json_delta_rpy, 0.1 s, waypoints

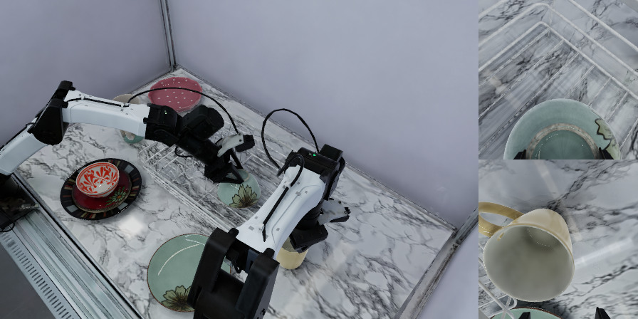R 369 -328 155, 6 6 -100, -48 -88 -8, 42. L 444 -82 109, 45 -57 -69, -70 -70 12, 50. Camera -30 -529 865, 50 46 -73, 68 -73 0

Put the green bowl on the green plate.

{"right": {"position": {"x": -13.2, "y": 28.7, "z": 20.0}, "rotation": {"roll": 6.4, "pitch": -2.4, "yaw": 0.2}, "grip": 0.46}, "left": {"position": {"x": -10.7, "y": -3.2, "z": 60.0}, "rotation": {"roll": -10.8, "pitch": 1.1, "yaw": 2.1}, "grip": 0.07}}
